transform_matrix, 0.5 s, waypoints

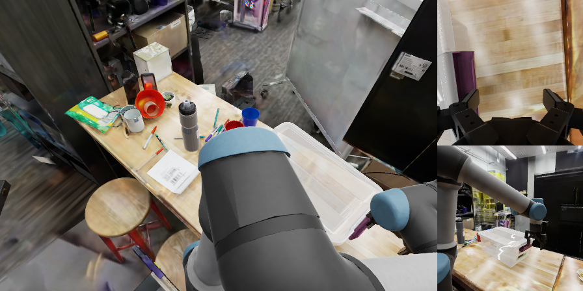R 481 -215 147, 0 0 -100, -21 -98 0, 85. Camera -1 -1 848, 49 41 -77, 64 -77 0
matrix: 0.978 -0.206 -0.004 0.481 -0.206 -0.979 -0.002 -0.215 -0.004 0.003 -1.000 0.147; gripper: 0.085

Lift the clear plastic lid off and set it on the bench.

matrix: 0.979 -0.206 -0.001 0.481 -0.206 -0.979 -0.004 -0.216 0.000 0.005 -1.000 0.175
